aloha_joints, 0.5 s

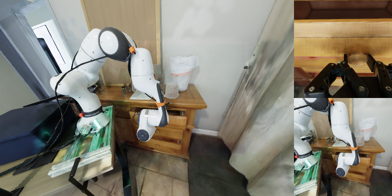R joints -25 51 -5 -128 96 119 2, 435 -43 -185, 49 69 -54, 82 -58 0, 47. Camera 232 -582 371, 24 86 -46, 94 -32 -10
[-0.434, 0.884, -0.080, -2.241, 1.679, 2.075, 0.033, 0.53]

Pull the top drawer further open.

[-0.518, 0.898, -0.194, -2.235, 1.533, 1.990, 0.016, 0.07]
